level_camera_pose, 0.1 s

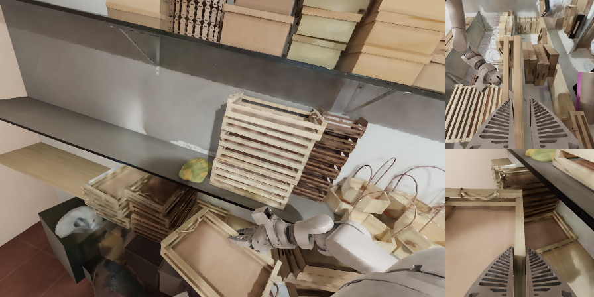R 168 613 454, -55 73 40, 59 -1 81, 22. L 10 634 245, 83 -1 56, 0 100 2, 32. Base. Head -29 31. Camera 925, 9 46 88, 98 -20 0
R542653363445573540559499581022 L503659311583499556500600502032 B500500500 E500500

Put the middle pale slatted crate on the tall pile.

R542653363445573540559499581000 L506658313583499556500600502034 E500499
